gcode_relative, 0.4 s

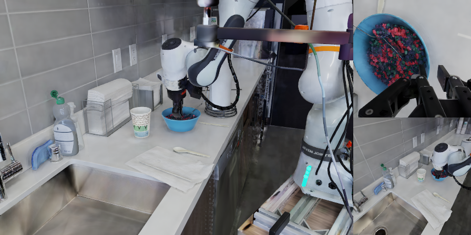R 551 31 94, 20 -35 -91, -49 77 -41, 24. Camera -224 912 555, 62 -69 -37, -75 -67 -1

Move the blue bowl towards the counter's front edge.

G91 G1 X5.4 Y-9.5 Z-26.3 A0.0 B0.0 C0.0 S23.7
